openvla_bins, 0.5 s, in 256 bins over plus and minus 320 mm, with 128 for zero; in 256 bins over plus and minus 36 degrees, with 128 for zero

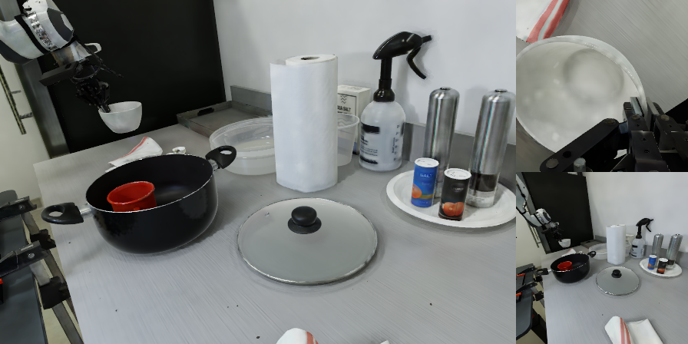R -496 -198 1097, 32 80 51, -93 15 35, 7. Camera 384, -10 -90 -43

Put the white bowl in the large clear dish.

144 119 115 128 128 128 0
